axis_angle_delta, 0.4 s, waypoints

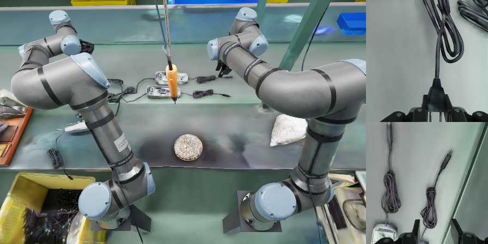R 635 -174 156, -5 24 -97, -98 -21 0, 42. L 695 550 125, 3 9 -100, -99 15 -1, 22. Camera -139 -12 983, 50 2 -86, 1 -100 -2

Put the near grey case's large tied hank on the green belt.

right position: 0.0 0.0 0.0; gripper: 4.2
left position: 3.0 0.8 -9.0; rotation: -0.64 0.13 0.76 8.4; gripper: 0.0
